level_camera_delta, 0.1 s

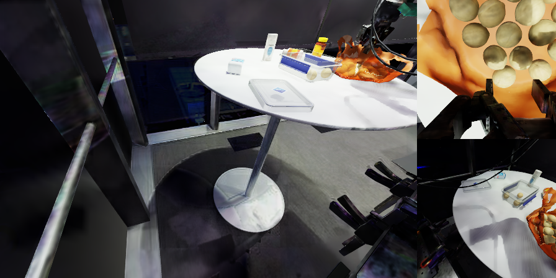R 675 138 805, -3 99 15, -98 0 -22, 50. Camera 226, 3 64 77, 100 -4 0

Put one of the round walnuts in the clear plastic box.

R499531515504499502500
